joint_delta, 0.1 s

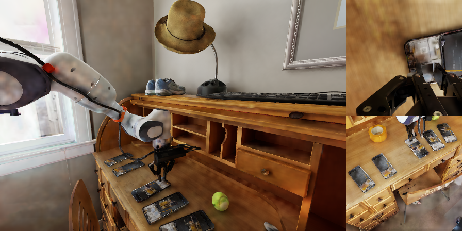R joints -30 55 18 -79 -17 131 -74, 697 -212 202, 2 1 -100, -91 42 -1, 20. Camera 232 -642 638, 78 60 -19, 61 -79 0

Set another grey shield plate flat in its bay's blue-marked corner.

R491472510448478511434480
